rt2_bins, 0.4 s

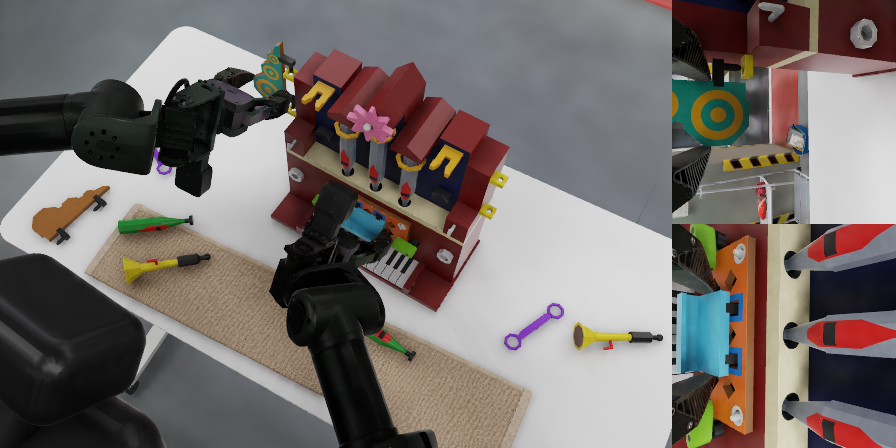R 576 -48 86, 81 -3 -58, -4 -100 0, 72. L 640 175 246, 86 2 -50, -2 100 1, 60. Camera 5 -327 1204, 42 25 -87, 51 -86 0

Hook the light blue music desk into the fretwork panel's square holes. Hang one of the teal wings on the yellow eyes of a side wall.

0 128 128 128 129 128 128 25 128 128 128 128 128 128 126
